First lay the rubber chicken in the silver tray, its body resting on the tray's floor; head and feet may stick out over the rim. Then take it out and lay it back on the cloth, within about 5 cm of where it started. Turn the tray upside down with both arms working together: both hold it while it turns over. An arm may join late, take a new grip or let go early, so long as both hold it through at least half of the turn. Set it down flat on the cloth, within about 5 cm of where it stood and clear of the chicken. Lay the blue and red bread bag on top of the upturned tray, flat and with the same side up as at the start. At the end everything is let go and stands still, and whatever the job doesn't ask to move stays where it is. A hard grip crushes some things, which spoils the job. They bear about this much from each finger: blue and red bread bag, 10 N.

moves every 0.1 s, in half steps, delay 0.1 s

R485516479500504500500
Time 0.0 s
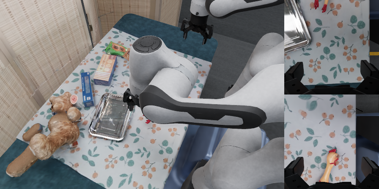C555 R568676453505600496587494452085e667587397 L504671347498600500587501451085e608588288

R470532460500506500500
R461542448502506500500
R462540454502506502500
R464536456502508502500
R464538454500508502500
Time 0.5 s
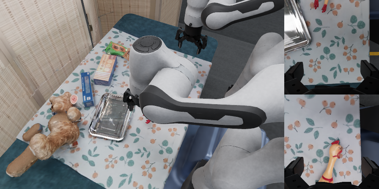C555 R561684443504600497585495447085e664585399 L504671347498600500587501451085e608588288

R463540452500508500500
R463540452500508502500
R464538454502506502500
R463538452502506502500
R462538454502508500500
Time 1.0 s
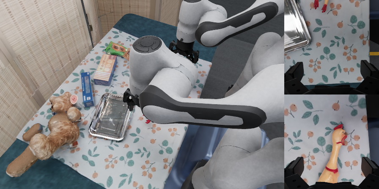C555 R552694430502600498581497442085e656582402 L504671347498600500587501451085e608588288

R462538454500508500500
R462538454500506502500
R462538454500508502500
R465538452502508500500
R463538452502506500500
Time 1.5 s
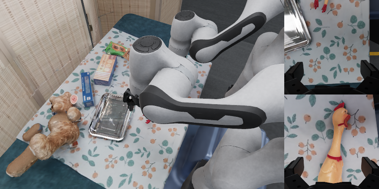C555 R543703418501600499577498437085e643580405 L504671347498600500587501451085e608588288

R462536456502506502500
R466536458500506502500
R479524475
R481518481502504500500
R483514481
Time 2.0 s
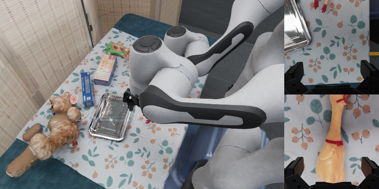C555 R535711408500600499575499433085e631580407 L504671347498600500587501451085e608588288

R481520475500504500500
R485518483
R488512491
R491508489502502500500
R491508489
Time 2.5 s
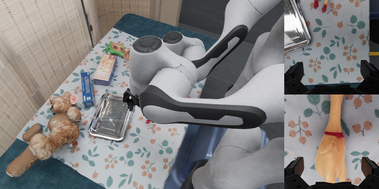C555 R532715404500600499573499432085e625581409 L504671347498600500587501451085e608588288

R490510491
R490510491500502500500
R492508492
R494504494
hold
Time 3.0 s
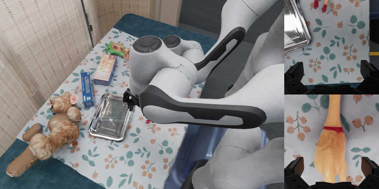C555 R530717401500600500572500431085e621581410 L504671347498600500587501451085e608588288

hold
hold
R496532500
R494562500
R492576498
R494546502
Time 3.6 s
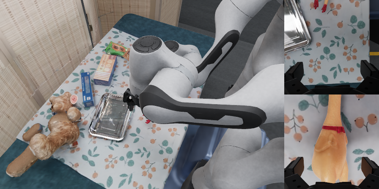C555 R530725401501600500572499431085e615583413 L504671347498600500587501451085e608588288

R494526502
R498526500
R500538498
R498532502
R498512502
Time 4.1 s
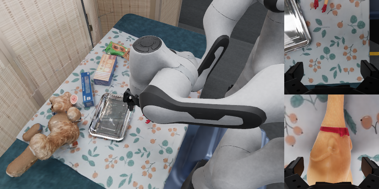C555 R529734401500600500572499431085e605586417 L504671347498600500587501451085e608588288

R500508500
R500512498
R500518502
R498516502
R498514500
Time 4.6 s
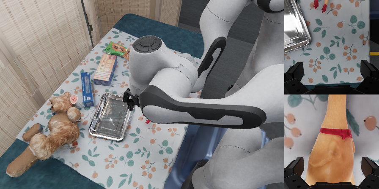C555 R529737401500600500572500431085e602588418 L504671347498600500587501451085e608588288

R500512498
R500510498500502500460
R498504502500502500460
R498500502500500500460
R500500500500500500460
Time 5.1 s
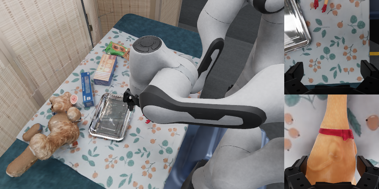C555 R529740401500600500571500430067e599589419 L504671347498600500587501451085e608588288

R502502500500500500460
R502502500500500500460
R502502500500500500460
R502502500500500500460
R502456500
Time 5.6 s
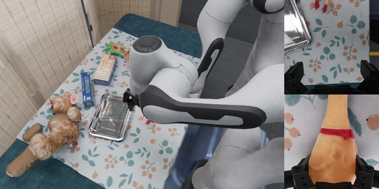C555 R529740401500600500572500430058e601588418 L504671347498600500587501451085e608588288

R500412500
R474394497502492500490
R450414489502486498490
R429470484500484498490
R424496490500484498490
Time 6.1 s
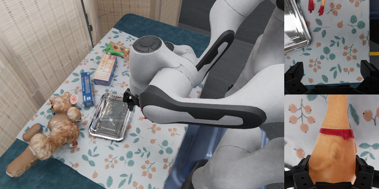C555 R522722400500600501576501435058e611584414 L504671347498600500587501451085e608588288

R431508488500482498490
R431504488500482498490
R427498488502482498490
R429500488502484498490
R429502486502484498490
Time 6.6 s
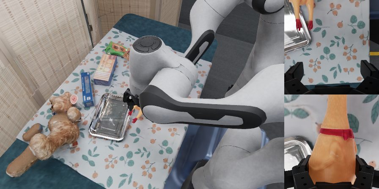C555 R504723397501600502586500448058e596591419 L504671347498600500587501451085e608588288

R426502490502482500490
R428502490502482500490
R429502488502484500490
R429500488502484498490
R433498486502484498490
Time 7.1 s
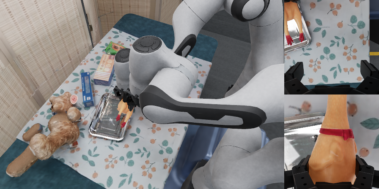C555 R485725393501600503593501464058e583601421 L504671347498600500587501451085e608588288

R456498492500490498490
R466498496500492500490
R468496496500492500490
R462496494500492500490
R470498494500494500490
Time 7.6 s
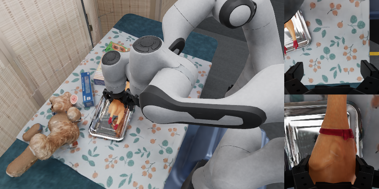C555 R476725392501600504596500471058e577607420 L504671347498600500587501451085e608588288

R478496497502494500490
R482494497
R482494495500496500490
R482496497
R482498499500496500490
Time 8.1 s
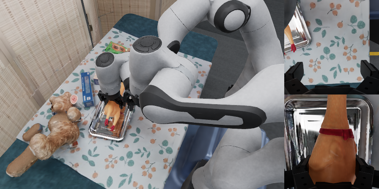C555 R471726391501600504597500475058e573611419 L504671347498600500587501451085e608588288

R484496499
R490494497
R496494500
R498494500
R498494500
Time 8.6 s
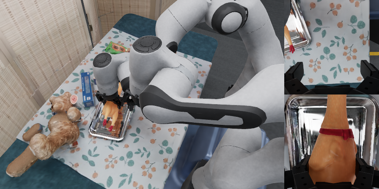C555 R469726390501600504597500477058e572613419 L504671347498600500587501451085e608588288

R498496500
hold
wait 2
R500520496
R500536494
R498544492
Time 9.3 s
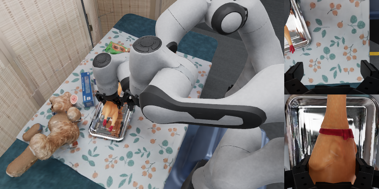C555 R469728390502600504597499477058e571614419 L504671347498600500587501451085e608588288

R494530496
R494518500
R496516500
R498522500
R498518500
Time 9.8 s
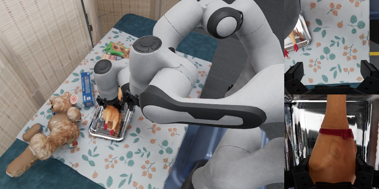C555 R469734389501600504597500477058e569617419 L504671347498600500587501451085e608588288

R496514502
R496516502
R496514500
R498510500
R498506500
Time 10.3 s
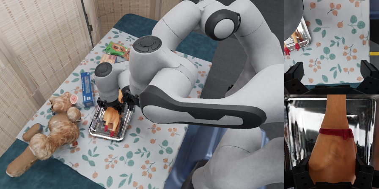C555 R469738389501600504597500477058e568619418 L504671347498600500587501451085e608588288

R498504500
R498504500
R498502500
R498502502
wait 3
R500500500500498500527
R500500500500498500527
R500500500500500500527
